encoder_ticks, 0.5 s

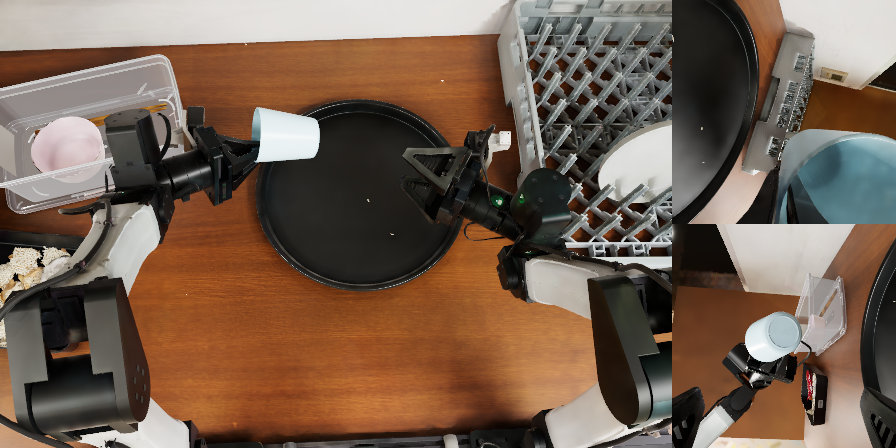R joints 6 100 34 63 -53 84, 381 -76 189, 51 86 -2, 5 -6 -100, 89. L joints 5 103 60 4 61 -64, 431 138 173, 45 -85 -29, 28 -18 94, 7. Camera 28 47 893, 37 -2 -93, -5 -100 0
2117,3184,2440,2768,1442,3006,89,2108,3218,2728,2095,2741,1321,7

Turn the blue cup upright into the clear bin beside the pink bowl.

2074,2945,2304,2607,1592,2659,90,2183,3201,2982,1689,2570,1701,0
